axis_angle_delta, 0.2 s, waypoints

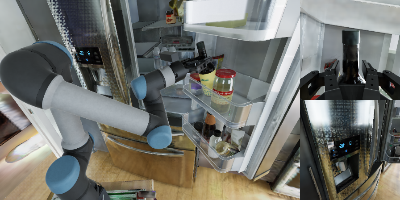R 441 -451 499, 69 -71 14, -72 -68 16, 42. Camera -158 -469 705, 76 34 -55, 34 -93 -11

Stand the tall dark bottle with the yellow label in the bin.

position: 0.0 -1.4 -0.4; rotation: 0.65 -0.22 -0.73 11.1; gripper: 2.5
